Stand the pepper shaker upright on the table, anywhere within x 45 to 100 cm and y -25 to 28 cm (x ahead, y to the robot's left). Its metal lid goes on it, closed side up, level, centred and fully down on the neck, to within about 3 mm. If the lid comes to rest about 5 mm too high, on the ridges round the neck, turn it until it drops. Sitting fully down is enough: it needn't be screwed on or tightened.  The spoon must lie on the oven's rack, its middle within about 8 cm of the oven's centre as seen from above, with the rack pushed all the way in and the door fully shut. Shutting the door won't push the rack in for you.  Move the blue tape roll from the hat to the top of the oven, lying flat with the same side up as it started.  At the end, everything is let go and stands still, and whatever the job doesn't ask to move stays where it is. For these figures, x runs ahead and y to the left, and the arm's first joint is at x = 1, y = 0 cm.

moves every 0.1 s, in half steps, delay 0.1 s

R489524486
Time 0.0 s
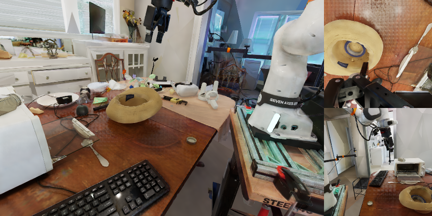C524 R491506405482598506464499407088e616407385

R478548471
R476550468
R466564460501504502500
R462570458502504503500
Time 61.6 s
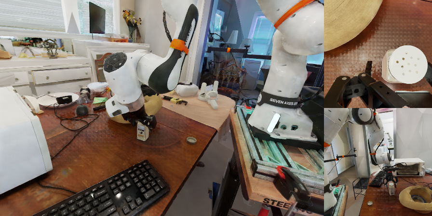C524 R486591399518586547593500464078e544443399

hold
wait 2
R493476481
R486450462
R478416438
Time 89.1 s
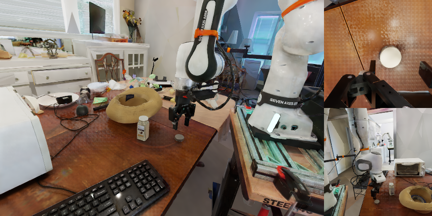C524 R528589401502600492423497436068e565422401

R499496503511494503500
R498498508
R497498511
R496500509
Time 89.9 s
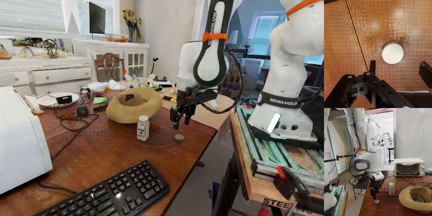C524 R528588402500600500426500432068e565421394

hold
hold
hold
hold
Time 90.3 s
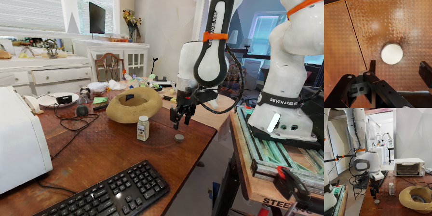C524 R528588401500600500426500432068e565421394

R497524499
R498544501
R500558500
R498558501
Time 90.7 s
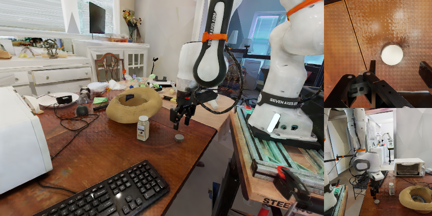C524 R528589401501600499426500433068e564422394

R497560502501498502492
R496556500501498502492
R494552499502498503494
R494546499
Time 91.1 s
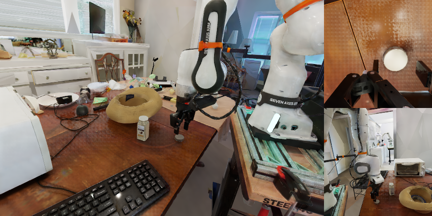C524 R528595402502600500426501433060e558427396

R494542499
R494540499
R493538500
R494538499
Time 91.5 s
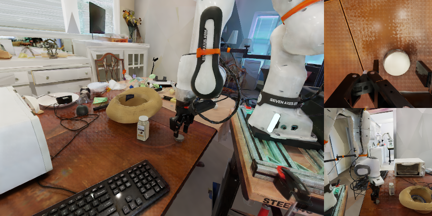C524 R528599401502600500426501433060e554430397

R496532500
R496526500
R496520500
R496516498
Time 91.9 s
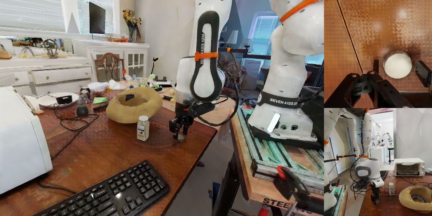C524 R528601402502600500425502433060e552433398

R496514498
R496514498
R500514500
R501512502
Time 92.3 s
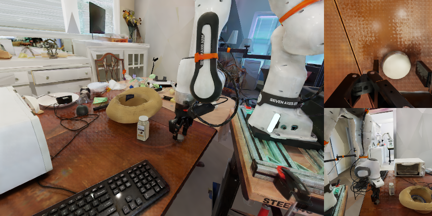C524 R528602401501600500426501433060e551433398

R499508503
hold
hold
R499496498
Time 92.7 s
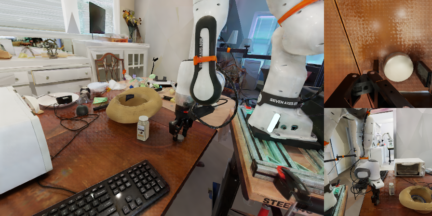C524 R528603402500600500426500432060e550435400

R500496500
R502496499
R502496499
R502496499
R502496499
R503496501
R502496499
R502496499500500500460
R502496499500500500460
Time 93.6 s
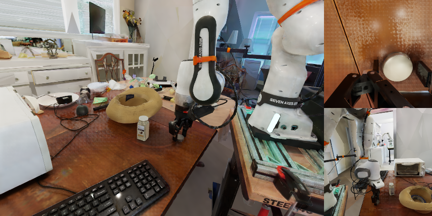C524 R528603401500600500426500433058e550435400

R500496500500498500460
R501496502500498500460
R501496502500500500460
R501496502500500500460
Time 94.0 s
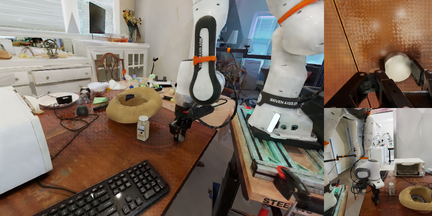C524 R527603401500600500427500432044e550435400

R503498501499500498460
hold
R504500500
R504500500
R504500500
hold
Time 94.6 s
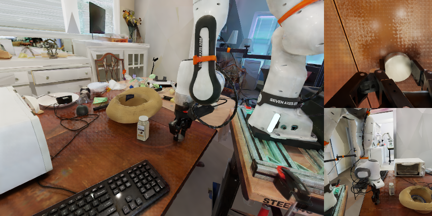C524 R527603401500600500427500432044e550435399

hold
hold
hold
hold
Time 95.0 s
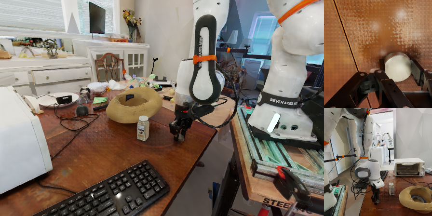C524 R528603401501600499427500432044e550435399

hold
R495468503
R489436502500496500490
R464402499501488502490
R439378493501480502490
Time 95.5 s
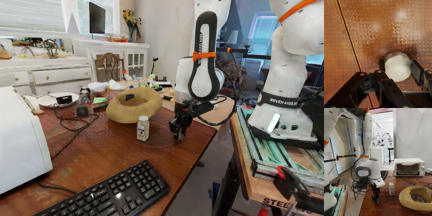C524 R527600402502600499427501431044e554431398

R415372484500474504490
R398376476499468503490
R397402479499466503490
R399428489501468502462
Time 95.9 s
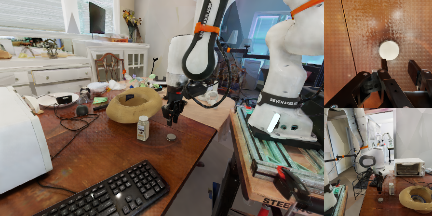C524 R517584401501600499435500424038e566420390

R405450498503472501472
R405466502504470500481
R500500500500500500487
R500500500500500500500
